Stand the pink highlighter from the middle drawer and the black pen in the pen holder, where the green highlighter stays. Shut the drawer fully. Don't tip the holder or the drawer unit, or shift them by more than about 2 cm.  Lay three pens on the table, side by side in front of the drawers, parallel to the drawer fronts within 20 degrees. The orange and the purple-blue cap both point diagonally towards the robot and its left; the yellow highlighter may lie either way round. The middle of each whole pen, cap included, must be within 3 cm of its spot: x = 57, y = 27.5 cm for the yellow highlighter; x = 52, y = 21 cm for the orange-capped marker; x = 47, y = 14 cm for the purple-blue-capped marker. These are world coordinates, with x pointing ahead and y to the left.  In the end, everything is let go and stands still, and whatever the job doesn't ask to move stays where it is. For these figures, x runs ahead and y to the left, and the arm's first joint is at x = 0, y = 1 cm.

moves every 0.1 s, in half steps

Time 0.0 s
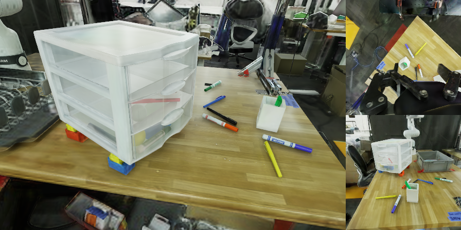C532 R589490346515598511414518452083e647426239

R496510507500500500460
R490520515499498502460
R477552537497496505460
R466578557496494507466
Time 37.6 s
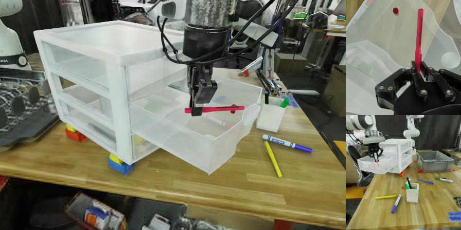C532 R513557347499600501514501401012e606431299

R531324537495486520490
R544338563496482530490
R566374586493480545490
R584406598492478556490
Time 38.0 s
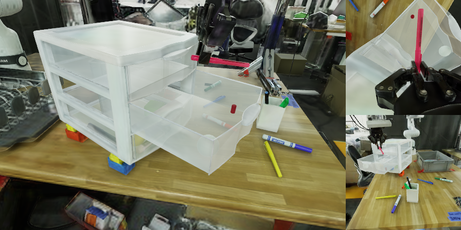C532 R517530359480598498519502402012e616424288

R607446598491482567490
R622472593492486572490
R636496582492492579490
R643508571491496581490
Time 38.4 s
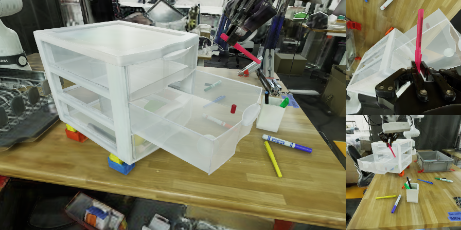C532 R535527376446584490522503402012e624423287

R648518560487498584490
R646520558486500587490
R635526563483498585490
R626534570483494585490
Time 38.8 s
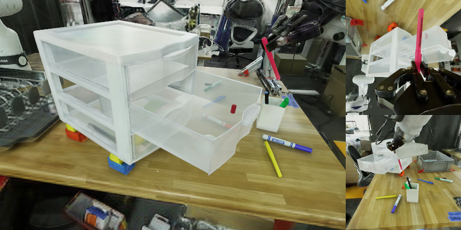C532 R561531383418555484519500402012e631426298

R603540574483488577490
R586542581486484570490
R550534571490482555490
R526524559496482540490
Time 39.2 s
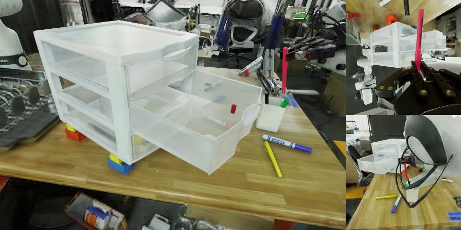C532 R576538390407529477523496403012e640437318

R505506540501484527490
R496488524507488517490
R494476516507492511490
R496472509508494508490
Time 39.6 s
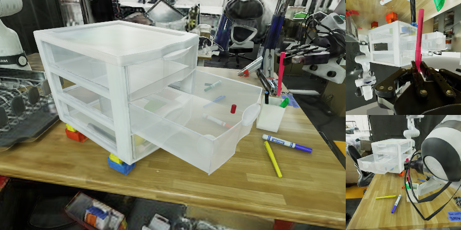C532 R577542395406522472527496404012e642445327

R495474505508494508490
R494476502506496509490
R496482501506496507490
R498490501503498505490
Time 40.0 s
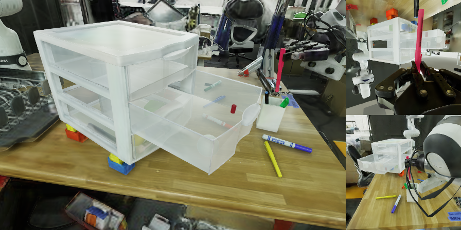C532 R576539395407520471530498405012e642445327

R502494501
R504498501
R504502501
hold
